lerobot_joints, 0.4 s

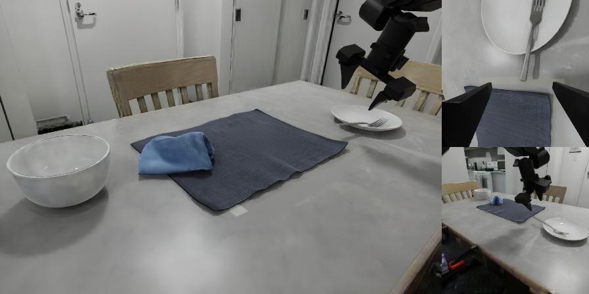R joints -22 132 119 -55 1 75, 499 -203 120, 34 -16 -93, -93 9 -36, 85. Camera 193 514 320, 67 -58 -46, -64 -77 4
{"j1.pos": -21.9, "j2.pos": 132.2, "j3.pos": 118.7, "j4.pos": -54.6, "j5.pos": 1.0, "j6.pos": 74.8, "grip.pos": 99}

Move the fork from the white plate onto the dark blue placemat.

{"j1.pos": -23.4, "j2.pos": 137.4, "j3.pos": 122.9, "j4.pos": -55.9, "j5.pos": 1.3, "j6.pos": 80.5, "grip.pos": 99}
